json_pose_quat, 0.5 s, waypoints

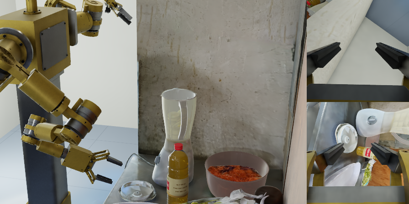R 315 -110 126, 76 42 -50, 43 25 87, 74. L 196 549 608, 76 -1 -65, -31 87 -38, 91. Camera 857 -1698 1060, -22 91 -35, 97 24 0
{"right": {"position": [0.315, -0.110, 0.126], "rotation": [0.254, 0.438, 0.747, 0.431], "gripper": 0.074}, "left": {"position": [0.196, 0.549, 0.608], "rotation": [0.401, -0.226, 0.881, -0.111], "gripper": 0.091}}

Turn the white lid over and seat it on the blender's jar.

{"right": {"position": [0.316, -0.111, 0.100], "rotation": [0.247, 0.428, 0.752, 0.436], "gripper": 0.058}, "left": {"position": [0.197, 0.551, 0.610], "rotation": [0.401, -0.226, 0.881, -0.110]}}
